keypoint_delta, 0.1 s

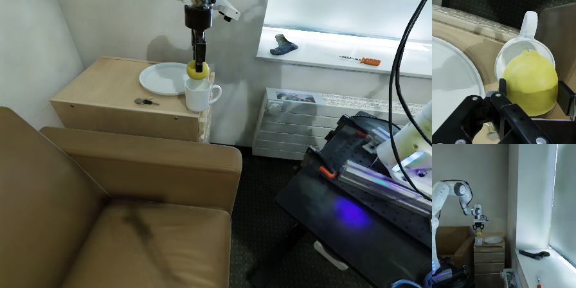R -38 317 649, 0 100 -1, 17 -1 -99, 59. Camera 519, 4 72 69, 100 -6 0

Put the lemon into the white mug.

R500496497509500462495501541
